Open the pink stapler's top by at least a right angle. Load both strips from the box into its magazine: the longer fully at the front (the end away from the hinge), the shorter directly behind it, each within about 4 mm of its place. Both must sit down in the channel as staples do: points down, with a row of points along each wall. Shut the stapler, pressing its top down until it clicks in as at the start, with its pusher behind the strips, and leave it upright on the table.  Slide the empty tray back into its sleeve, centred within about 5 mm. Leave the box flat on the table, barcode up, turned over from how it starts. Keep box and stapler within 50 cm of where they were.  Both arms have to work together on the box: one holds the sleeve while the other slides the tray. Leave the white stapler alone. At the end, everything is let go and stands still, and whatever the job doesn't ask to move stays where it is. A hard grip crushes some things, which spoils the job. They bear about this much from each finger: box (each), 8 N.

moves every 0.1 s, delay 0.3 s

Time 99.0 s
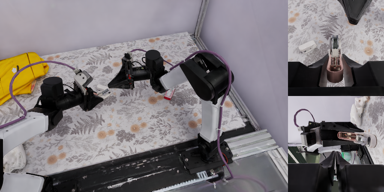C555 R465650366401501487501600499023 L454666364572532561565499424028

R539500513499511500519 L522534475498513501490
R526501511499508500500 L525536473498515501490
R512502507499504500500 L527536471498517501490
R504504504 L523531475499514500490
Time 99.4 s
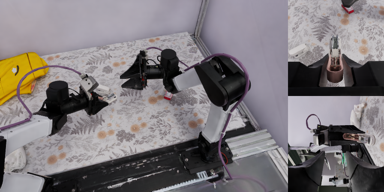C555 R478647369400501499501600499050 L461671359578532554557499418028

R503506504 L524533472498515500490
R503505504 L524533471499516500490
R503505504 L521529474499514500490
R503505504 L521531473499514501490
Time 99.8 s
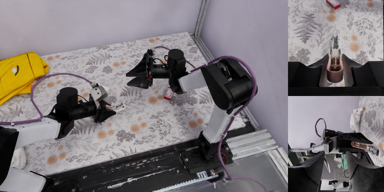C555 R480646370400500501500600500050 L468677353584532544547499411028

R503505504 L518528474499513501490
R502505503 L517528475499513501490
R500504502 L511529478498510501490
R500504501 L504528483498507501490
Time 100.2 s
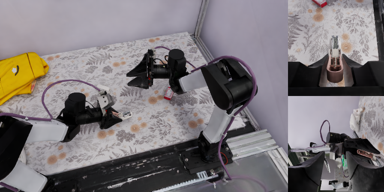C555 R481647371400500502500600500050 L475683348589532533535500406028

R500502501 L500528486498504501490
L498526488498503501490
L498523488498503501490
L498521488498503501490
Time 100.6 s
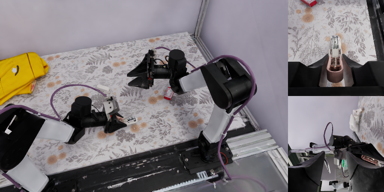C555 R481648371400501502501600499050 L479688345591532528530500404028

L498520488498503501490
L498521487497503501490
L497523486497503501490
L497523486497503501490
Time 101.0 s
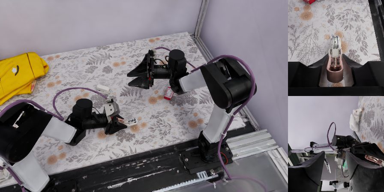C555 R481648371400501502501600499050 L479690346591531528529501404028

L497520486497503501490
L497517487496503501490
L497514487497503501490
L497514487496503501490
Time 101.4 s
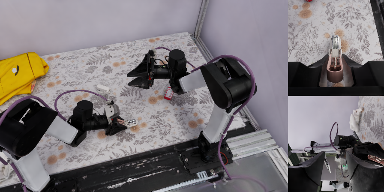C555 R481648371400501502501600499050 L479693346591531528529501404028

L497514486496502502490
L497515486495502502514
L497514488496502502500
L499509492497502501500
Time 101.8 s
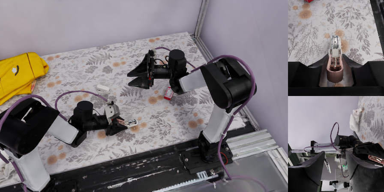C555 R481648371400501502501600499050 L479693345591530528529501404028

L499505495499501501491
L500502497499501500490
L500500499500500500493
hold
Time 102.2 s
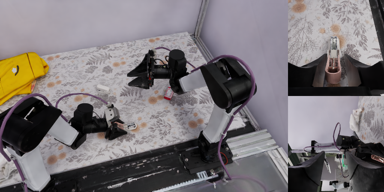C555 R481648371400501502501600499050 L478697343591532525527498404038

hold
hold
L500500500500500500524
L500500500500500500524
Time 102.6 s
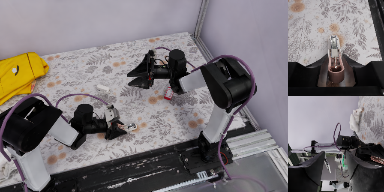C555 R481648371400501502501600499050 L478697342591532525527498404031

L500500500500500500517
hold
hold
hold
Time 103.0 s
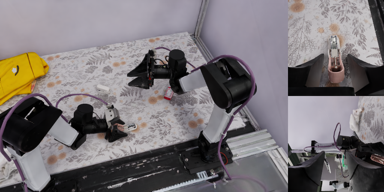C555 R481648371400501502501600499050 L478697342591532525527498404054

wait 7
R507505504501503494500 L494487499499500503500
R515509508502507487500 L488473497499500505500
R515508508504507487500 L488471497499500505500
R518505508507508484500 L486464497499500505500
R518508510508508482500 L481469498495499507500
R516511509506508483500 L482479498493499507500
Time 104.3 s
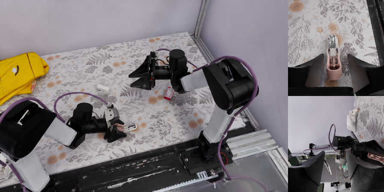C555 R485650372401509506509599495050 L477690341591533524526501403054

R519514510507509481500 L480474500494499507500
R522516510507509478500 L478476500493499507500
R526517513508511476500 L478481503486497502495
R529515514509512474500 L480482505482495496495
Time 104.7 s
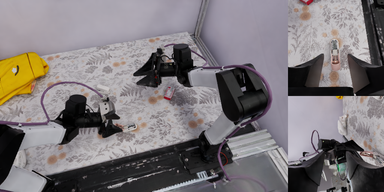C555 R490652375404523514523597498050 L474681341590537525526502403054

R530517512509512473500 L483489505477494490492
R531517512508511472500 L485491506474493487495
R532517514508512472500 L487491509473493485492
R534516515508512471500 L489487513475493484495
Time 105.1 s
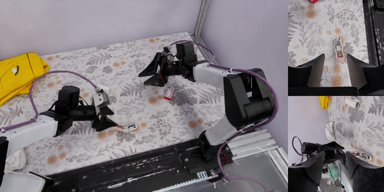C555 R497657379413542525543590499050 L467676344589539525530492405049

R534515515509512471500 L489484516476493483492
R535513516509512471500 L489482518478493482495
R535511516510512472500 L489481519478492482492
R535510516510511472500 L488481519479492482495
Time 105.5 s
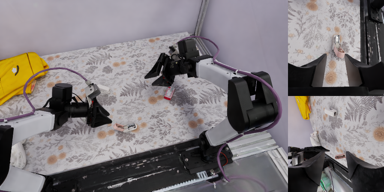C555 R505663383430561536564577495050 L463676346591534524536464414040

R534509516510511472500 L488480519479492483492
R533507518510511472500 L487480521479492483495
R531506518510511471500 L487480522479492483492
R529507517510511471500 L486480522479492483495
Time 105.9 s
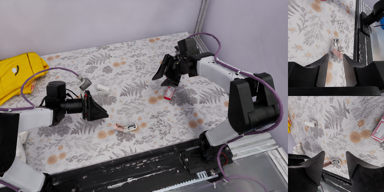C555 R515669387452575546580559489050 L459675350593525527536441428031

R527511516509511471500 L486481522479492483492
R526516514508512471500 L485480522480492483495
R521520512508513470505 L485480523480492483492
R517523510509513470505 L484480523480491483495
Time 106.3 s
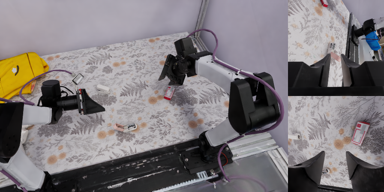C555 R522673390476580554591539483050 L456673355594517531532421447023

R514525509509514471507 L483480524481491484492
R513524508510515474500 L484480523483492485495
R514518507509514479500 L487481520487493488500
R512508506509510486500 L487483518487493489500
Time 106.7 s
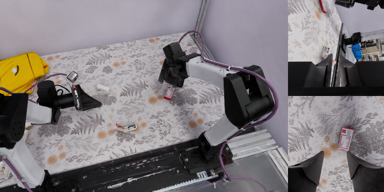C555 R525681391502582557596514477055 L452671360593510536522408468014

R511499506508507492500 L487485518487493489500
R508496505507505495500 L486487519487493490500
R506497503506504496500 L488490517491493492500
R505498502505503496500 L489490516492493493495
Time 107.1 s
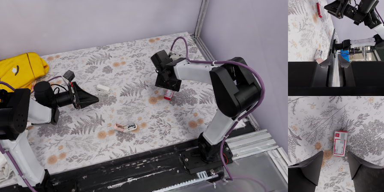C555 R527686392518578559595501470057 L450667363592505539513402483010

R505498501504502496500 L489490517493493494495
R503498501503501497500 L487492518491492493494
R502498501502501498500 L486493520491492493500
R501498501 L487493519492492494500
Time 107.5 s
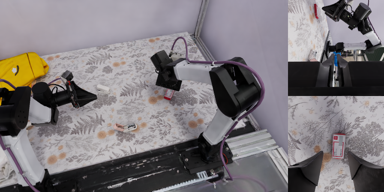C555 R528686393521576561595499468057 L449666364591503541506400493000

L489493517495493496500
L491493515497493497500
L491494514499494498500
L492495514500494499500
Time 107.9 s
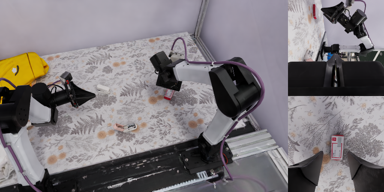C555 R529685393523575562594498467057 L447666366590502543501400502000

L492495514501494499500
L493496512501495499500
L495499508500496499500
L498500504
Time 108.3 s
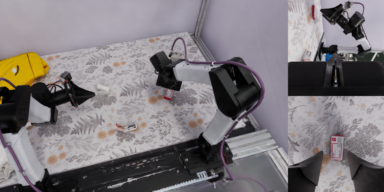C555 R529685393524574562594498467057 L446664368589501545500400502000

hold
hold
hold
hold
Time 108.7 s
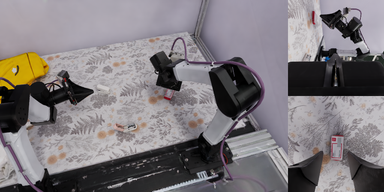C555 R529685393524574562594498467057 L445664370588500548499400503000

R501508501500501501500
R502516502
R502516503
R502518505500502501500
R500519507
R502521507500503500500
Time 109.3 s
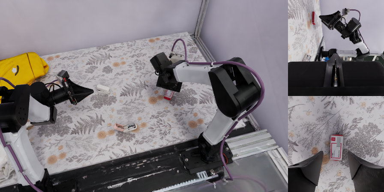C555 R530688393524575562594498467057 L445664370587500548499400503000

R502517506
R503514506
R504512506
R505513506
